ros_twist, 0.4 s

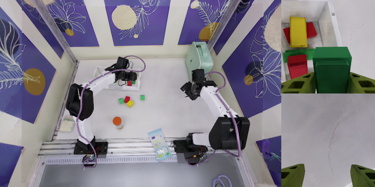R 317 -314 124, 41 -1 -91, -66 -69 -29, 50. L 455 47 126, 47 -42 -78, -28 -90 32, 31. Camera -112 -8 853, 51 0 -86, -2 -100 -1

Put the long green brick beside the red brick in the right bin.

right_twist: {linear: {x: 0.000, y: 0.000, z: 0.000}, angular: {x: 0.00, y: 0.00, z: 0.00}}
right_gripper: {position: 0.050}
left_twist: {linear: {x: -0.004, y: 0.007, z: -0.106}, angular: {x: 0.03, y: -0.35, z: 0.04}}
left_gripper: {position: 0.020}
